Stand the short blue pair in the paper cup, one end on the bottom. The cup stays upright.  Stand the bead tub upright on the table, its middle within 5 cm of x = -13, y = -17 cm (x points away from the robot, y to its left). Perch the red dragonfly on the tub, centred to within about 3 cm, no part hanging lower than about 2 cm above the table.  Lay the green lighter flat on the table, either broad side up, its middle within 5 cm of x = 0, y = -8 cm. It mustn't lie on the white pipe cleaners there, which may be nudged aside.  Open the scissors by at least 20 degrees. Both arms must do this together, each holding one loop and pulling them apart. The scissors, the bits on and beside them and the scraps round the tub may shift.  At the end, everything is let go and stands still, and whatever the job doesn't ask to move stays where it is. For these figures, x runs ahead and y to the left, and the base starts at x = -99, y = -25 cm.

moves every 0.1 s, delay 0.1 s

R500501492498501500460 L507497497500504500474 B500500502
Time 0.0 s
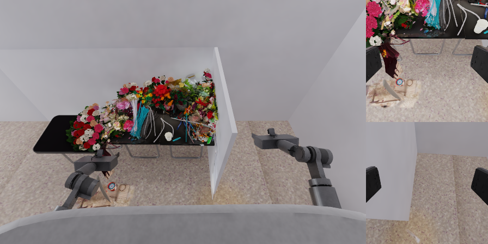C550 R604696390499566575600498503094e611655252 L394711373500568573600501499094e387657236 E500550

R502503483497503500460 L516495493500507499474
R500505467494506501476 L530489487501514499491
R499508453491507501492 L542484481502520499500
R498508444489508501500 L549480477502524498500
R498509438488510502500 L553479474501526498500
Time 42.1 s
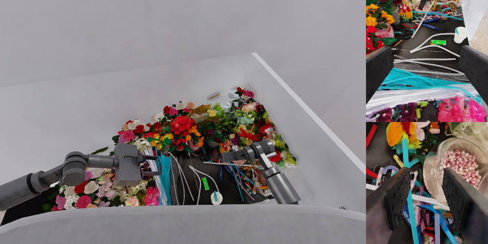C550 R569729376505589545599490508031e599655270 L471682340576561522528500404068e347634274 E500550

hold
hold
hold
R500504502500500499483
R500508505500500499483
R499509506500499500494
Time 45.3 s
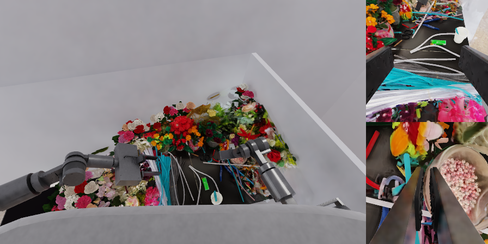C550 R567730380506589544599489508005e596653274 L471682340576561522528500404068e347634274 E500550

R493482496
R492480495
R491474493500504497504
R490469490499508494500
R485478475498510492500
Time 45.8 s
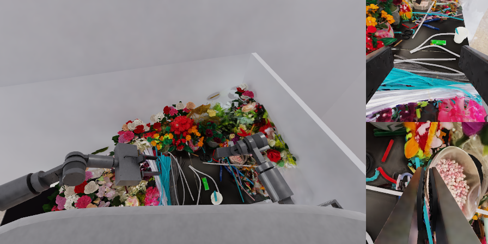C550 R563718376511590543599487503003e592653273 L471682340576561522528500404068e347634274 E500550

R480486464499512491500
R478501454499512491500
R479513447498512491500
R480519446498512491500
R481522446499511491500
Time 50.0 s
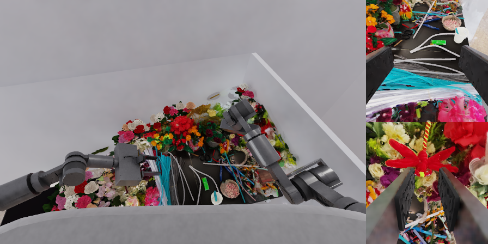C550 R585691392550579535582470451022e587638299 L471682340576561522528500404068e347634274 E500550

R523515529
R516514520
R511510513
R505505506
hold
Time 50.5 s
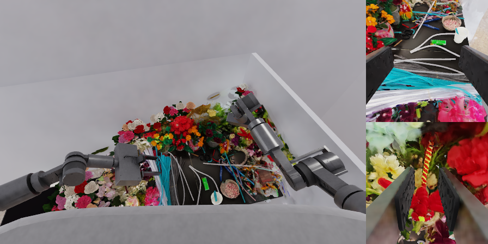C550 R595697404550579535581471449022e590632306 L471682340576561522528500404068e347634274 E500550

hold
hold
R503503502501500500512
R506506505501500500512
R507509506
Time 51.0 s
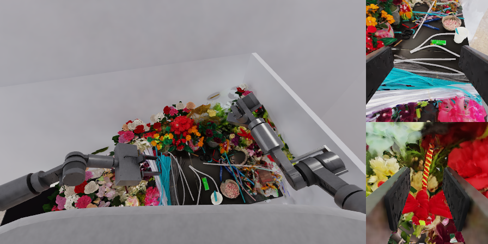C550 R595697405550579536581472449033e590632307 L471682340576561522528500404068e347634274 E500550

R507509507
R508510506
R508511505
R506510505
R505509504
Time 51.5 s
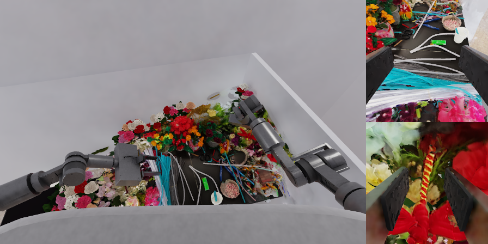C550 R599703408550579536581472449034e591630308 L471682340576561522528500404068e347634274 E500550

R503505502
hold
hold
hold
R500500500500500500494
R500500500499500500494
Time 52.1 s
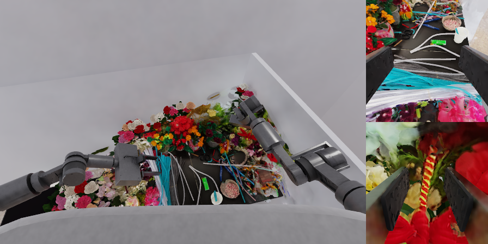C550 R600704409550579536581472449033e591630309 L471682340576561522528500404068e347634274 E500550

R500500501500500500488
R500500500500500500488
R500500500500500500488
R500501500500500500489
R500501500500500499492
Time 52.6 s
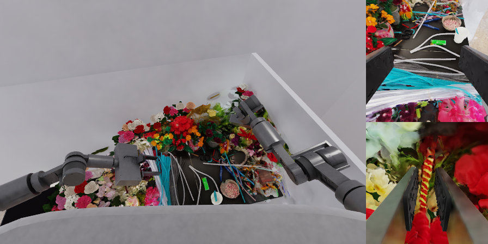C550 R600704409550579536581472448014e590629310 L471682340576561522528500404068e347634274 E500550

R500500500500500500493
R500501500499500500495
R500501500500500500495
R500500500500499500504
hold
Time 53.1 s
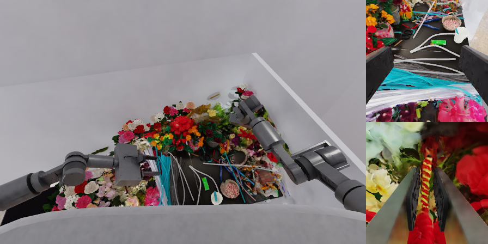C550 R600704410550579536581472449013e590629310 L471682340576561522528500404068e347634274 E500550

hold
hold
R498493499
R496486497
R491478493501499501500
R486472491502497502500
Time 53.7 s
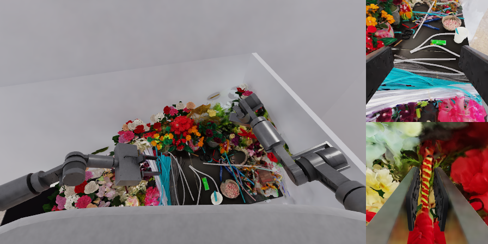C550 R599699408550579536581472449013e591631308 L471682340576561522528500404068e347634274 E500550

R478475477503493505500
R472481462503491507500
R471496451503491506500
R473512444502491506500
R472518443503491506500
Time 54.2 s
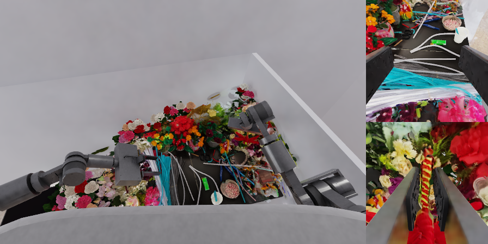C550 R586690391536581547590483460013e597645290 L471682340576561522528500404068e347634274 E500550

R471520445503491506500e506529439
R470526448502490506500e506523439
R470531450503490507500
R471537453503491506500
R471539456503491506500
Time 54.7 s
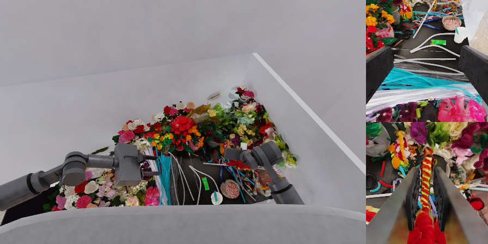C550 R570702364517581557597496476013e603658260 L471682340576561522528500404068e347634274 E500550

R476537464502492505500
R482537469501493504500
R490535479501496502500
R499533488
R501524492
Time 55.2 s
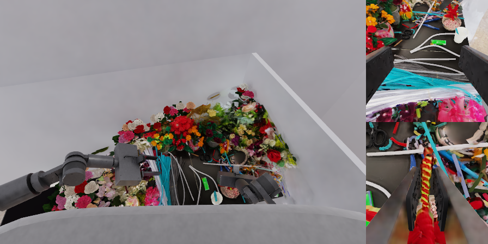C550 R561722348505580560599504487012e609660241 L471682340576561522528500404068e347634274 E500550

R501516496
R500511499
R499509500
R499505500e496501497
hold
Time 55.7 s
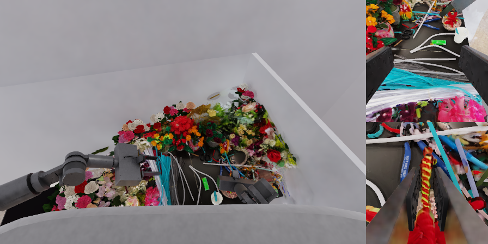C550 R561729347505579561599503487012e609660240 L471682340576561522528500404068e347634274 E500550

hold
hold
hold
R500500500500500501529
R500500500500500501529
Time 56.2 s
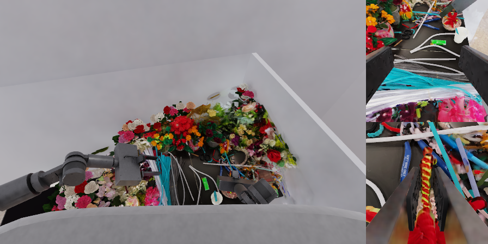C550 R561729347505579561599504487020e608660239 L471682340576561522528500404068e347634274 E500550

R500500500500500500512
hold
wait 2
R499493496
R499485493
R491477500500496500500
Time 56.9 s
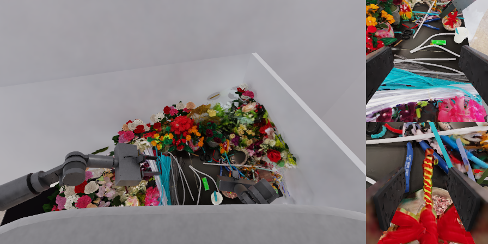C550 R560727346504579561599504487041e608660239 L471682340576561522528500404068e347634274 E500550

R483473507500492499500
R470488527502487499500
R461504544504483498500
R468513546503486498500
R473516544502489499500
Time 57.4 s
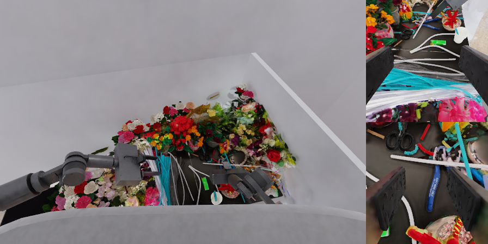C550 R548722357494578563600501508041e607660250 L471682340576561522528500404068e347634274 E500550

R483522540501494500500
R489525537
R494520527e481495521
R496514517e485496513
R496505509
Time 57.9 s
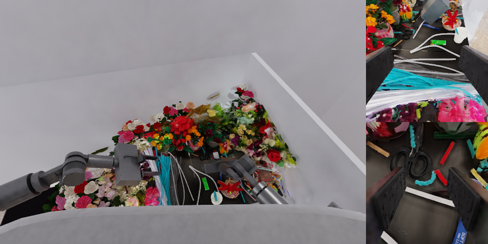C550 R540733375489577563599501516041e600656267 L471682340576561522528500404068e347634274 E500550

R499502502
hold
hold
hold
R499502505500500499474
R499504510500500499474
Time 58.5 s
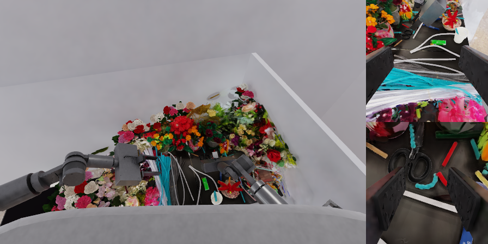C550 R539734377489577563599501516032e598656269 L471682340576561522528500404068e347634274 E500550

R498505515500499500491
R499506518
R499507515
R499509512501499500500
R499508508
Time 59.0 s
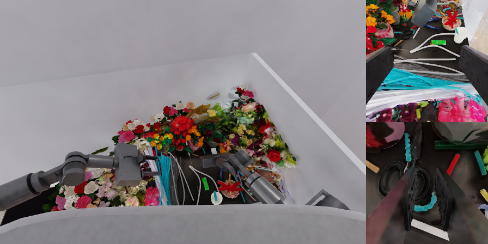C550 R539738384489577563599501517016e595653275 L471682340576561522528500404068e347634274 E500550

R499509504
R499505502
hold
hold
hold
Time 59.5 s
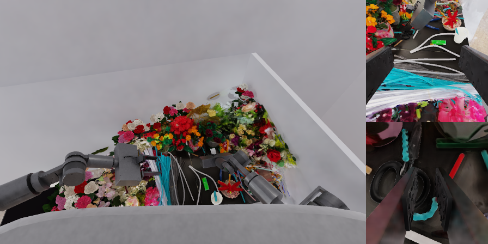C550 R539740386488577563598500518016e594652277 L471682340576561522528500404068e347634274 E500550

R500502500
R500504501
R499505501
R499503500
R500503500
R500504501
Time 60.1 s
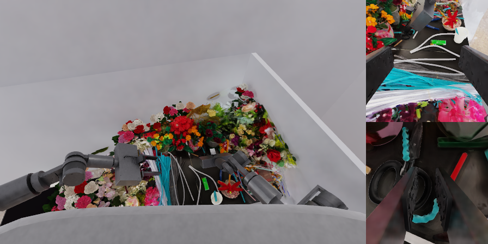C550 R538742386488576563598500518016e593652278 L471682340576561522528500404068e347634274 E500550

R500504501
R500503501
R500503501
R500500500
R500500500
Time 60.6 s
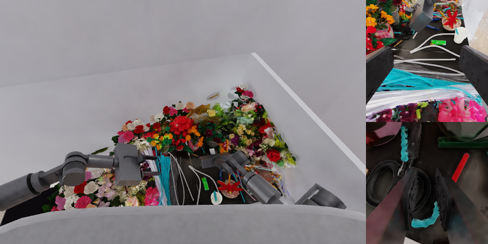C550 R538742387488576564598500518016e592652279 L471682340576561522528500404068e347634274 E500550

hold
hold
R500501500500500500494
R500501500500500500494
R500501500500500500493
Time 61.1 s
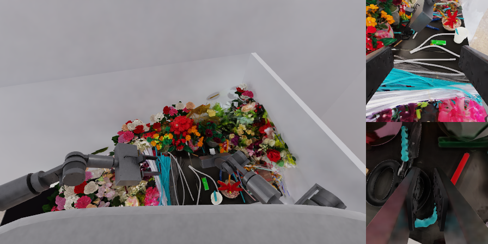C550 R538742387488576564598500518011e592652278 L471682340576561522528500404068e347634274 E500550

R500500500500500500494
R500500500500500500495
R500501500500500500495
R500501500500500500495
R500500500500500500504
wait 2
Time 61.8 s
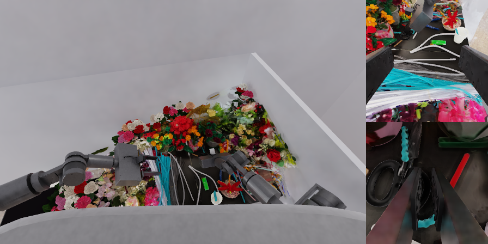C550 R538742387488576564598500518008e592652278 L471682340576561522528500404068e347634274 E500550

hold
R500494499 L505506499500502500500
R501489497 L511511498500504500500
R500487492 L523521497499506500500
R500487488 L534529495499509499500e536520506
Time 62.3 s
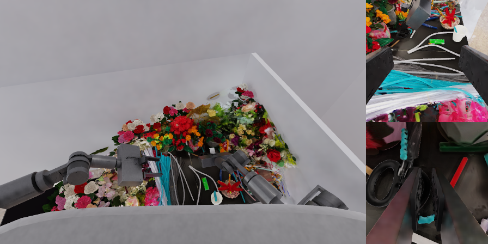C550 R537739386488576564598501518009e594653276 L474687340577561519523500403068e351635277 E500550

R498489475 L540535494500510499500e547525504
R496490463 L544539493499510499500
R489486456500499500500 L539533495499508500500
R484484452500497500500 L533528498500506500500e545517500
R482482450499496500500 L529525499500503500500e544520490
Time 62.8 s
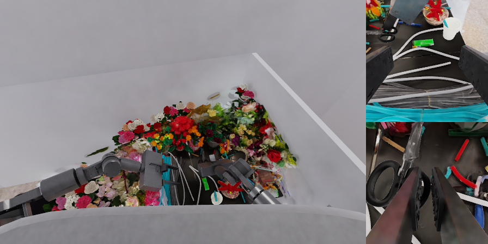C550 R534731369487576564598501520009e598657262 L494705337579561505506500400068e371643283 E500550

R479480448499496500500 L529522499
R480481452500497500500e494505461 L521519499
R482483456500497500500e492504464 L517514500
R487490467 L508508500e517507492
R492493481499498500500 L502502500e511507490
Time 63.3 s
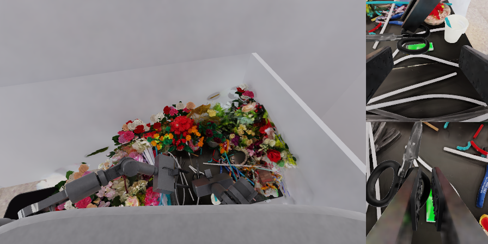C550 R525721344483576562597501525009e598660244 L506715337579561503504500400068e387648281 E500550

R495496491
R499500498
hold
hold
L505503500
L510506500
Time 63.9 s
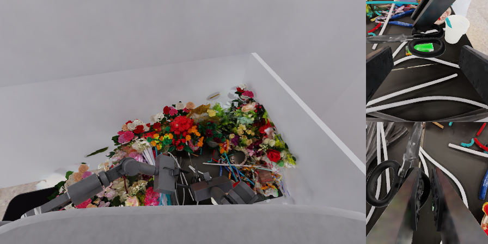C550 R523719341482577562596501527009e597660241 L507716337580560503505500400068e390650279 E500550

L511508500
L511508500501501499500
L510507500
L509506500e514503496
L505503500e510503495
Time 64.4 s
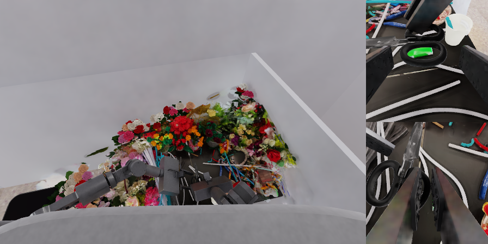C550 R523719341482577562596501527009e597660241 L512720337580560503504501400068e395650279 E500550

hold
hold
hold
L500501500500500500495
L500500500500500500495
L500500500500500500492
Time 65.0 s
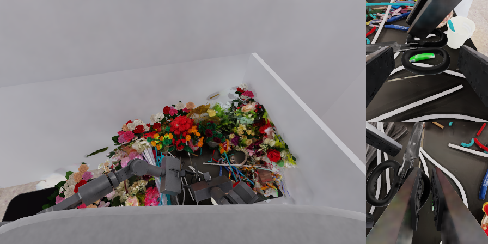C550 R523719341482577562596501527009e597660241 L513719337580559503504501400065e398651279 E500550

L500501500500499500492
L500501500500500500492
L500501500499500500492
L500500500500500500492
L500500500500500500492
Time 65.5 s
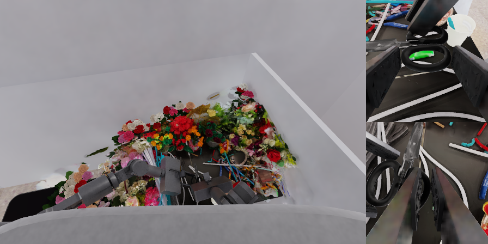C550 R523719341482577562596500528009e597660241 L513720337580560503504500400051e398651278 E500550

L500500500500500500492
L500500500500500500495
L500501500500500500495
L500500500500500500506
hold
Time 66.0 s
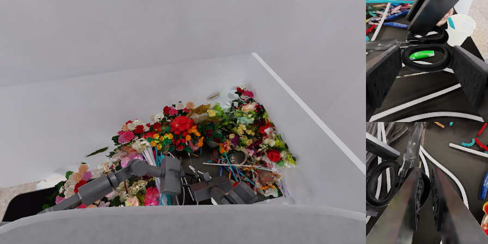C550 R523719341482577562596501528009e597660241 L513720337580560503504500400050e398651279 E500550

hold
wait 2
R501500501500499500500 L499501500500502500500
R501500501500497500500 L499501501500504500500
R501501501501496500500 L498500501500505500500
R502501501500494500500 L497500502500507500500
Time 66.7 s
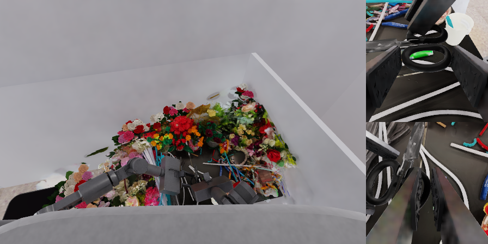C550 R523719341480577561595501530009e599660242 L512720337580560500500500400050e398650281 E500550

R502500502500494500500 L497500502500508500500
R503500503500494500500 L498499502500509500500
R502500502500493500500 L498499503500509500500
R501501501500496500500 L499499502500505500500
R502501502500496500500 L499499502500505500500
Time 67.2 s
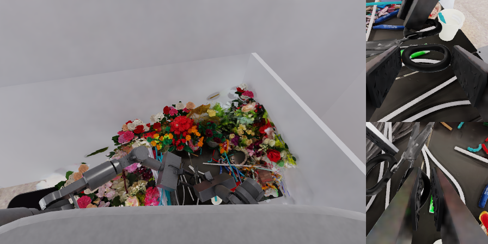C550 R524719342473576559592501540009e607660246 L511720338579560489485501401050e402644290 E500550

R501500501500494500500 L497500501500507500500
R502500502500495500500 L498500502500507500500
R502501502500495500500 L499499503500506499500
R501500502500496499500 L499498501500505499500
L499499501500503500500
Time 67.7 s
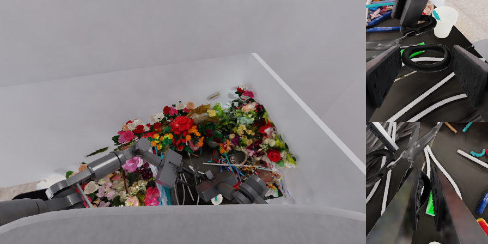C550 R524719342469577556588501548009e611660249 L510720338578560480475500403050e406641296 E500550

hold
hold
hold
hold
L500500500500501500525
